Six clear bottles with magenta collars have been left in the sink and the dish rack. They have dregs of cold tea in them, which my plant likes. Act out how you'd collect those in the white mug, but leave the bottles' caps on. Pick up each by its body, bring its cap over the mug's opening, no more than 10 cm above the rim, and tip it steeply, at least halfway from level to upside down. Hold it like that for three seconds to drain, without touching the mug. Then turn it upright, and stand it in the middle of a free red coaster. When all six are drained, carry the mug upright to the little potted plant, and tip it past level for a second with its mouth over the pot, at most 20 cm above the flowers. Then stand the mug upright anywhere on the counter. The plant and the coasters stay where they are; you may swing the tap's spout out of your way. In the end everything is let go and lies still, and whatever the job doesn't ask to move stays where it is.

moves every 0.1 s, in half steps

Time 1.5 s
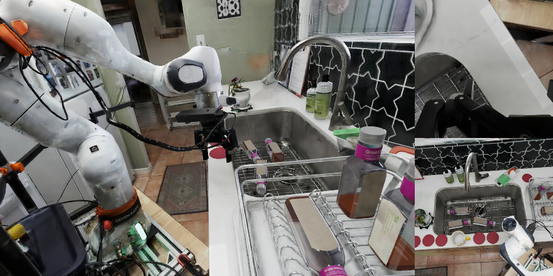C526 R499594388500596473417515554087e396488360

R519494494495514497500
R537488489490528492500
R573476480482556481500
R606464467473576475500
R632456458467592466500
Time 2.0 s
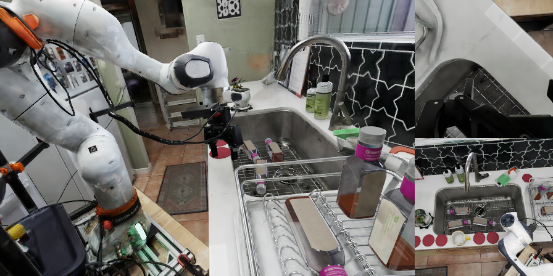C526 R508591386502595468438526574087e401486365

R648452453461602459500
R652452452462604450500
R652450452463604444500
R645448452465602437500
R641446448468600431500
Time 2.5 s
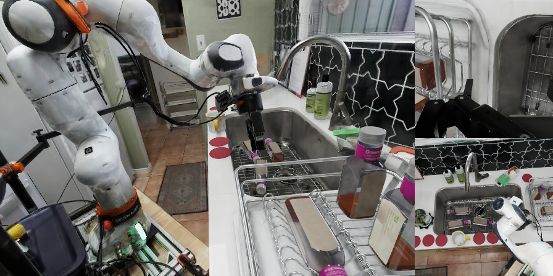C526 R533582377506585447507552585087e421485378

R638444447469596424500
R634444446470594420500
R631444448472590416500
R629444451471586414500
R623446454471580414500
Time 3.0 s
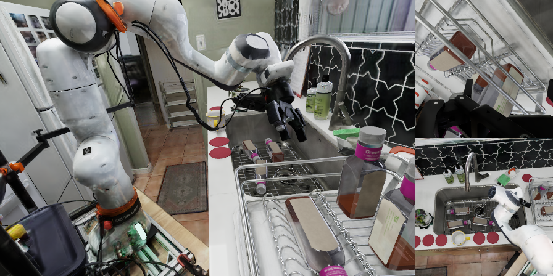C526 R555571368513569429575540552087e437488385

R618448455473576414500
R605464451475564423500
R593474443479552433500
R568492442483536454500
R548504442488524470500
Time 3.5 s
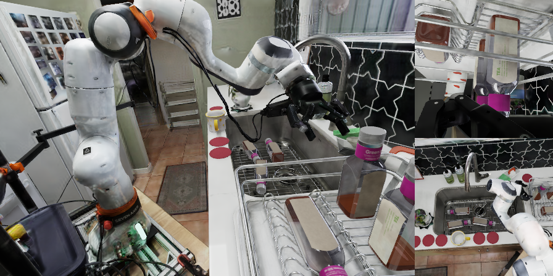C526 R570567360514555418598506521087e450494389

R527502460491514483500
R518498476494508491500
R513494491497504496500
R511492496
R509494496
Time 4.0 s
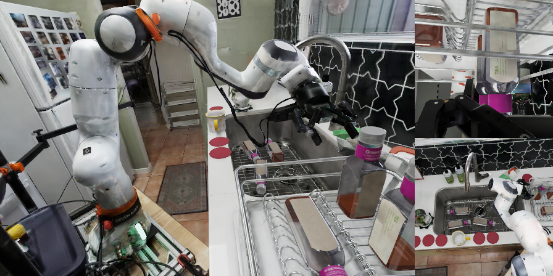C526 R573567355513552416599500515087e453495390

R507496495
R505498495
R503500495
hold
hold
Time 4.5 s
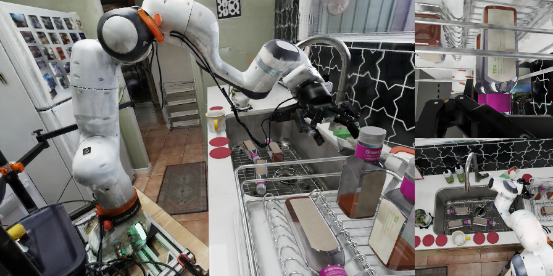C526 R574567355512552415599500514087e454496390

hold
hold
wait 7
R502510477500498500500
R504522456
R508542427500496500500
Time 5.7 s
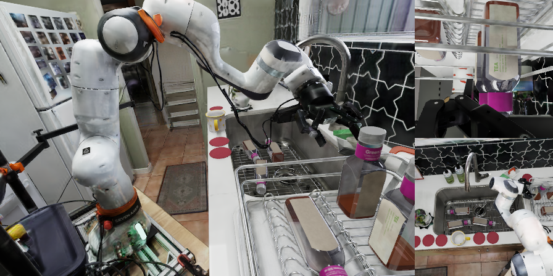C526 R574567351511551415599500513087e455496389

R512562406500494500500
R513566408502494500500
R513564418
R511550443
R510540459501496496500
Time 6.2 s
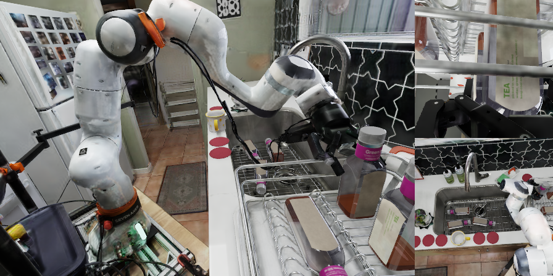C526 R576576335511550414599502514087e458498386

R506528480501496496500
R505520493503496495500
R502514502503496495500
R502512502503496495500
R502510502503496495460
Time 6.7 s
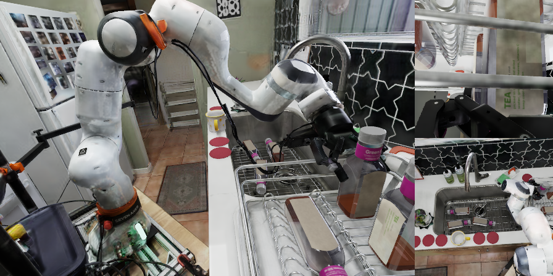C526 R576578333512550414599502515087e459498385

R502512502503496495460
R498510500504498497460
R496504501502500498460
R496500503500500498460
R497498505500500500460
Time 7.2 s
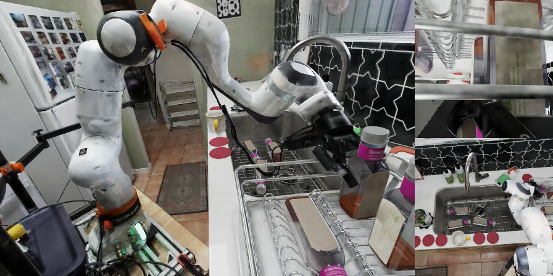C526 R577579333513551415599500516060e459498385

R496498503500500500460
R496498503502500500460
hold
hold
hold
